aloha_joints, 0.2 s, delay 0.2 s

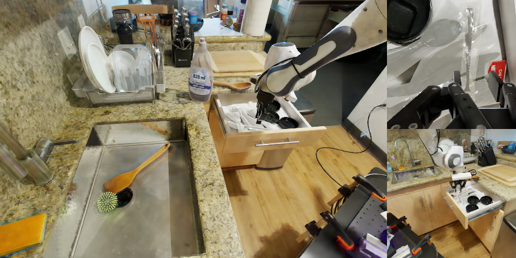R joints -6 37 2 -109 -2 146 -49, 624 -44 111, 0 0 -100, -71 70 0, 40. Camera 262 617 680, 58 -44 -68, -59 -81 2
[-0.106, 0.644, 0.037, -1.905, -0.042, 2.551, -0.858, 0.45]

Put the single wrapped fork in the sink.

[-0.108, 0.703, 0.038, -1.884, -0.043, 2.590, -0.876, 0.45]
